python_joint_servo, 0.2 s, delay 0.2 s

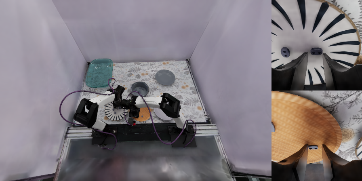R joints 69 120 86 -56 0 -98, 172 51 18, 0 -1 -100, 22 97 -1, 27. L joints -28 85 45 -42 -6 -36, 200 196 24, 16 3 -99, 17 -99 -1, 29. Camera -179 38 941, 51 1 -86, -2 -100 -2
right.servo_j([1.209, 2.086, 1.496, -0.974, -0.004, -1.703])
right.gripper.move(0.027)
left.servo_j([-0.490, 1.476, 0.787, -0.741, -0.105, -0.637])
left.gripper.move(0.029)

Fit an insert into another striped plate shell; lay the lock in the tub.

right.servo_j([1.211, 2.089, 1.496, -0.977, -0.002, -1.705])
right.gripper.move(0.000)
left.servo_j([-0.490, 1.476, 0.787, -0.737, -0.107, -0.637])
left.gripper.move(0.000)
